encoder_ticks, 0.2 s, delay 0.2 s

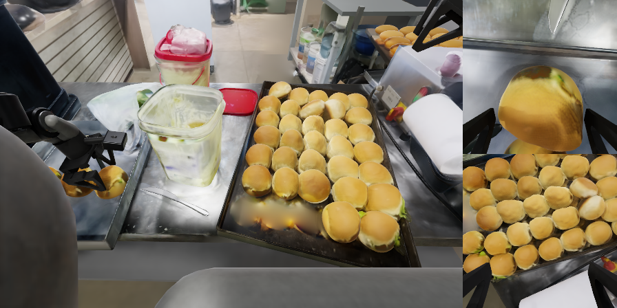R joints -68 70 -33 -102 19 52 -87, 523 -293 348, 21 36 -91, 87 -50 0, 89. L joints -65 75 -78 -85 15 -4 -59, 431 380 52, 1 -25 -97, -100 -8 1, 81. Torso joints 709. Base. Camera 65 61 500, 70 0 -71, 0 -100 0
1269,2846,1676,890,2263,2644,1060,89,1303,2898,1156,1084,2224,1999,1371,81,709,0,0,2048

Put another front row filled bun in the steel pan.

1269,2846,1676,890,2263,2644,1060,89,1219,2954,1148,1012,2248,2031,1315,90,709,0,0,2048
